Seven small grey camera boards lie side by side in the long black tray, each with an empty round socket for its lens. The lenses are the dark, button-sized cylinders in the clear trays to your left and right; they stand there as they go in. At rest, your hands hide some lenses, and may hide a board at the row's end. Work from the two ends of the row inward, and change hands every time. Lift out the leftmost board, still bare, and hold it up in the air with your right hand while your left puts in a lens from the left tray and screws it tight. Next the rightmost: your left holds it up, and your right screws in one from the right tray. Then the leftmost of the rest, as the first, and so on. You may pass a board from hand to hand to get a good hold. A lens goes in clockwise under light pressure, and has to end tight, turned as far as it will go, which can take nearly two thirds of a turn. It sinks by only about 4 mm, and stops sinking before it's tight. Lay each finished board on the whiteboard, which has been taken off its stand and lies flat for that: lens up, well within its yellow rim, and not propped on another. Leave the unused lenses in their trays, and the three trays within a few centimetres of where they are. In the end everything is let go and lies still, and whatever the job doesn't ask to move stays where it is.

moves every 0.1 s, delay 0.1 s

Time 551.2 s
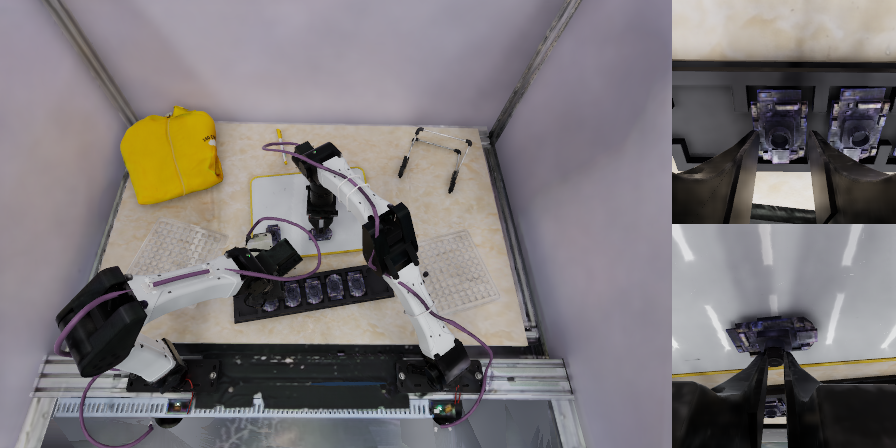C562 R495727366498600496600502495013 L463728321496595532598498518036

R500501500499500499528 L498502499499500501464
R500501500499500500525 L498501499500500500478
R499500502 L498501499500500501479
R498499503 L498501499499500501479
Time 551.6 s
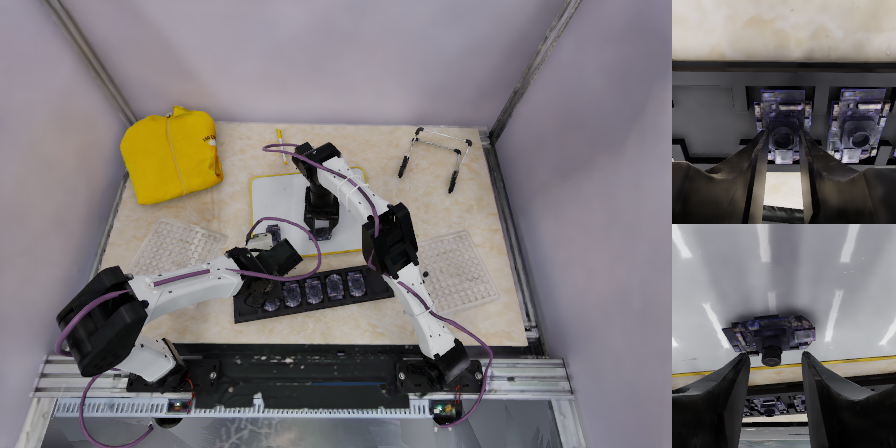C562 R496728365498600494600501495039 L463728321496595532598498518022

R498499503 L498501499
R499500502 L498501499
L498501499
L498501498
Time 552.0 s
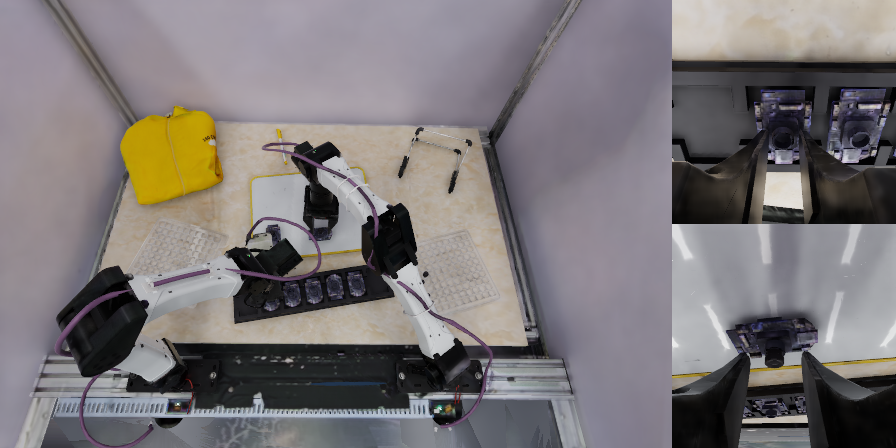C562 R495727366498600495600502495039 L463728321496595532598498518022

R500496500 L499497499501500499490
R500492501501500501500 L500493500502500498490
R499483502503500502500 L502484502504500495490
R499476502505500503500 L503475504507500492490
R499468503507500505500 L506465506509500489490
R498459504509499506500 L508459507511500487490
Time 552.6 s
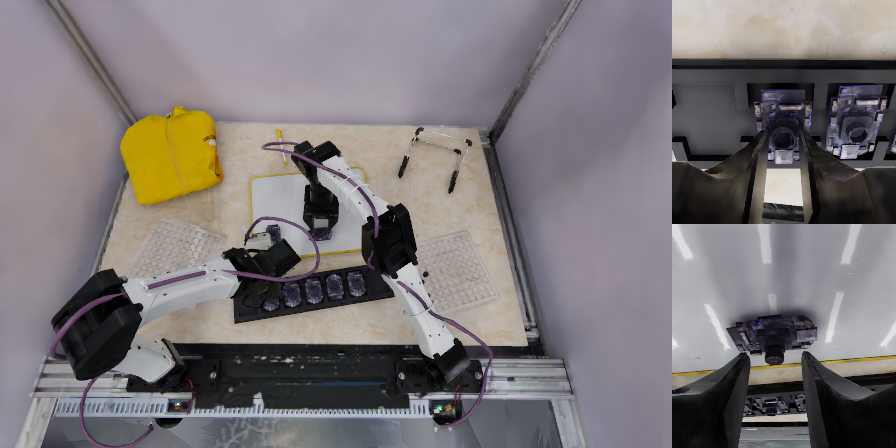C562 R495727366498600495600502495039 L463726321498594534598495518022

R498455504513496510540 L508462507510500488490
R497455504516494513540 L507467506509500489490
R497462501520489517535 L505472511506502488490
R493466506526485521510 L504475517503503487490
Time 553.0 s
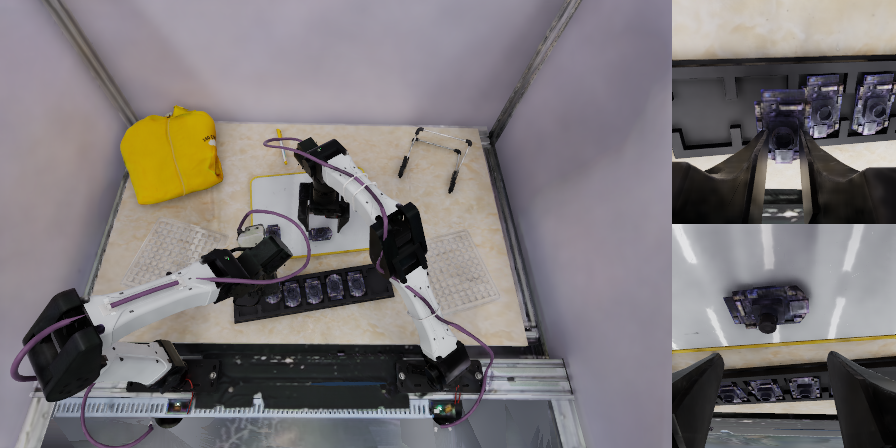C562 R497720363495600500600505497080 L465716323509590542597483517022

R489470508531480525506 L506473528501507482490
R486470513536477529500 L509470538501511477490
R481468515540474533500 L515463547502516470490
R479465516543472536500 L522454553503520465490
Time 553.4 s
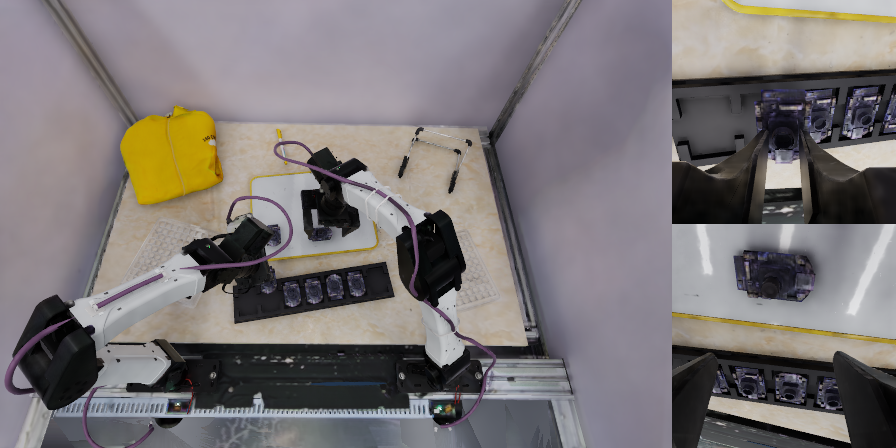C562 R498717357476596515596521516087 L462714329518591538594473519022

R475461517546470538500 L527450557505523463490
R473458516549469539500 L528449557505524462490
R469455514550467540500 L527452549506524465490
R467452511551466541500 L524453543507522467490
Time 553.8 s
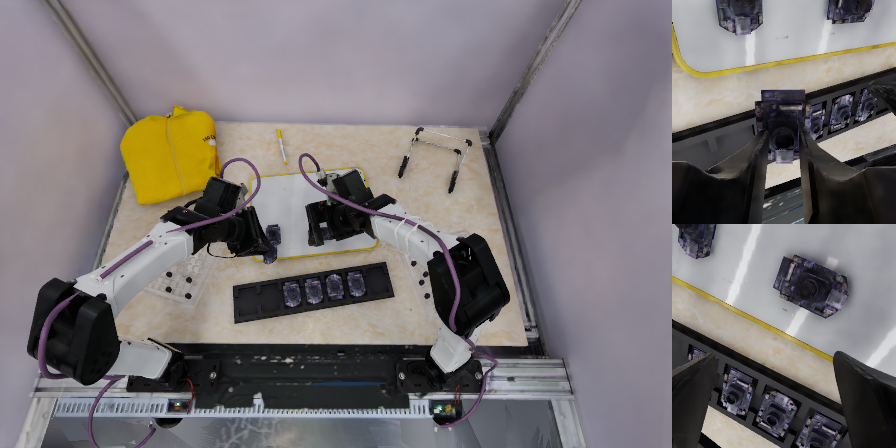C562 R496715355445577531580538547087 L463707346546583531584448513022

R465449510551466540500 L522457530508519473490
R466446506551467540500 L519461521508516478490
R467444502550469538500 L516467512509512484490
R470449498547470536500 L512471509509509488490
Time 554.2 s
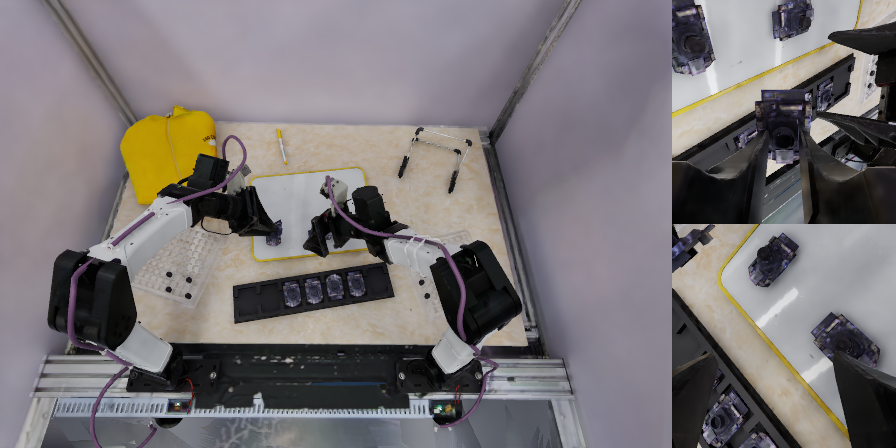C562 R489711355416543533549538578087 L466702354565572524573432505022

R475458495542474531500 L509475507508506491490
R480462492538477528500 L507476508508505492490
R486463491533481523500 L507477509508504493490
R491464490528485520500 L506477509509504493490
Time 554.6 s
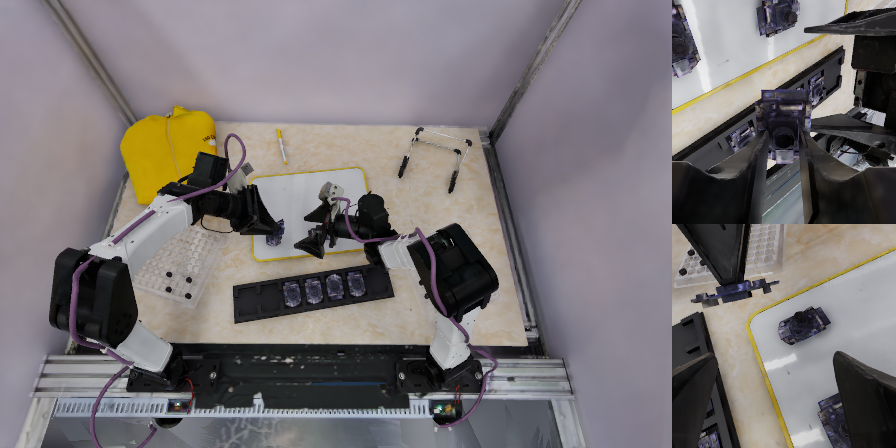C562 R481706356403511520522521595087 L467700354569569522571429503022

R496468492521490514500 L506480509508504494490
R499472495516494510500 L504484507506503496490
R501477497511497507500 L503489504504502497490
R502481499509498506500 L501495501
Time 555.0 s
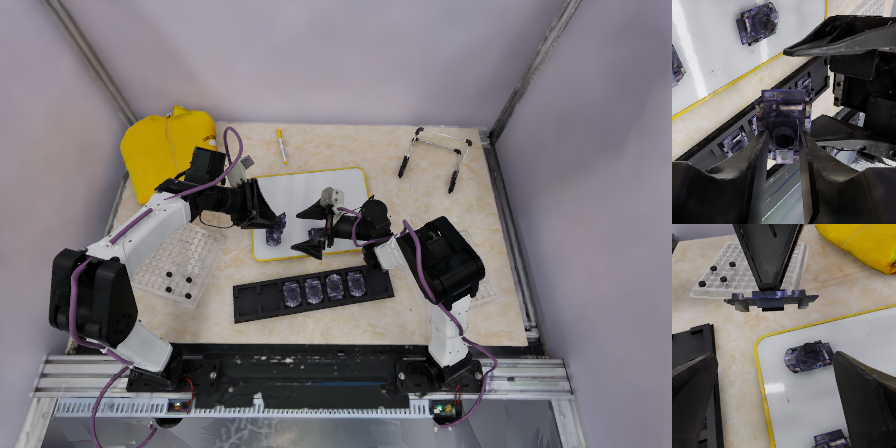C562 R479702354401498511510508599087 L469696356573564523567426496022

R502484500507499505500
R502486500506500504500 L499501498
R502489501505500503500 L499501498
R502492500503500502500 L499501498
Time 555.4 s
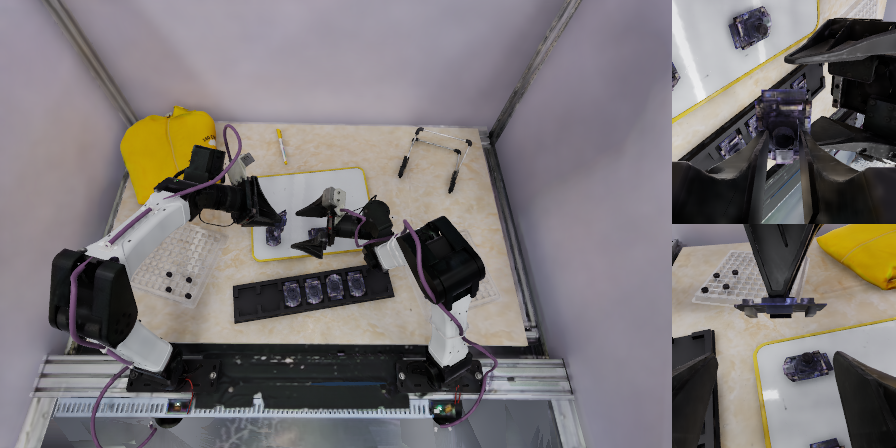C562 R479699354401495509509504600087 L469695357574563524566425495022

R501495500 L499501498
R501497500 L499501498
L499501498
L499501498
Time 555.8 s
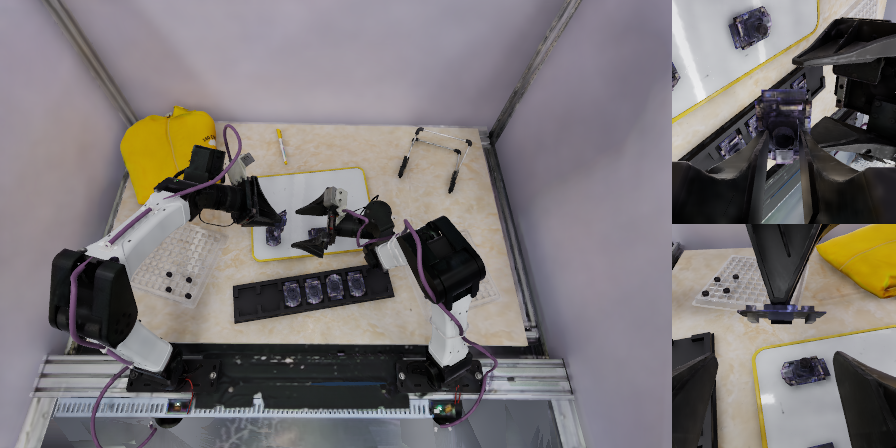C562 R479698353401493508508502600087 L469695357574563524566425495022

L499501498
L499502498
L499503498
L499504499
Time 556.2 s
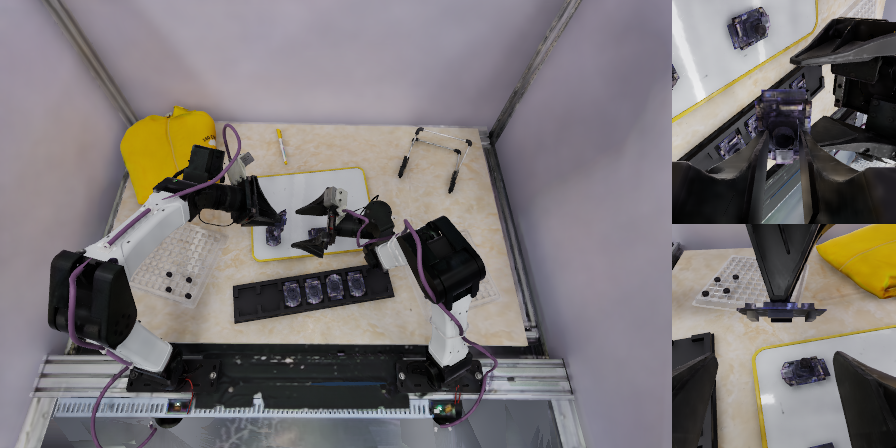C562 R479698353401493508508502600087 L469694357574563524566425494022

L499503499
L499502500
L499502500
R494499501 L499502500
R488498502500501500500 L500502500
R477495504500502501500 L499502500
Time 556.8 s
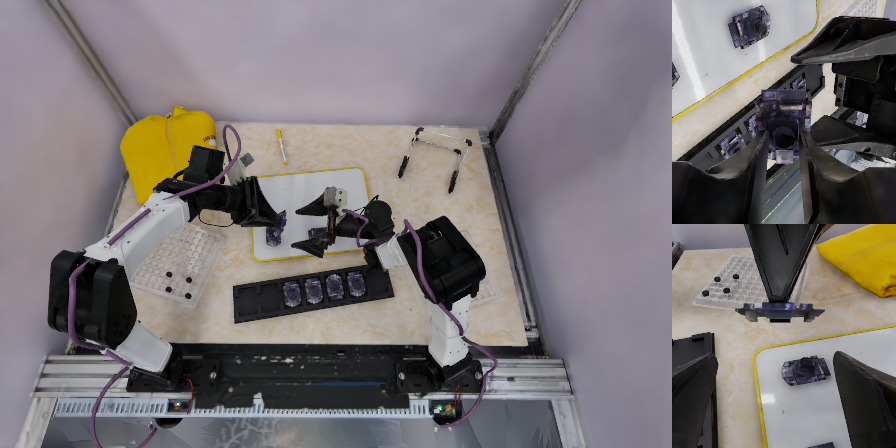C562 R479698354401493508508503600087 L469694356574563524566425495022

R468492507501503502500 L499502500
R465492507502503502500 L500502500
R469498507501503501500 L500502500
R481507508499504499500 L500502500
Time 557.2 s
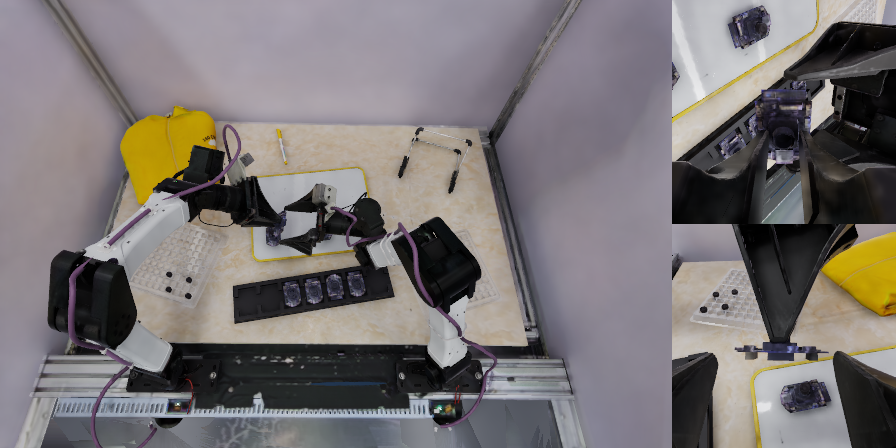C562 R472693354401490508508500600087 L469694356574563524566425495022

R489512508498504498500 L500502500
R494513507498503498500
R494511505
R494510504
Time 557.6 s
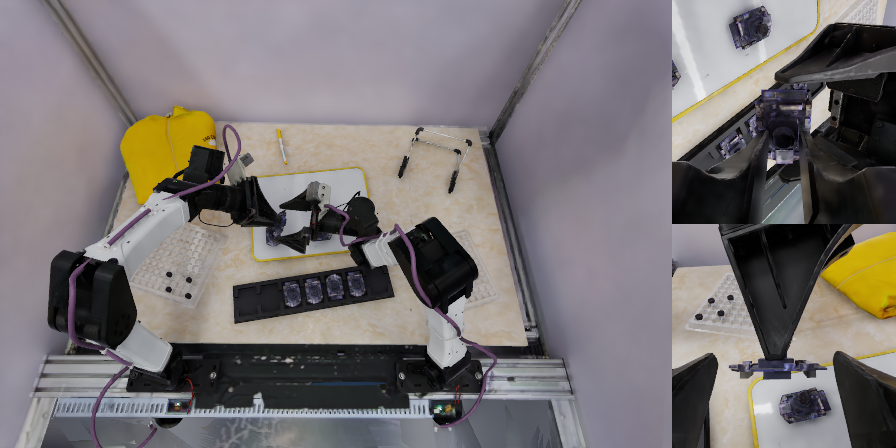C562 R469693355401491510510502599087 L469694356574563524566425495022

R494510504
R495508503
R496504501
R498500501
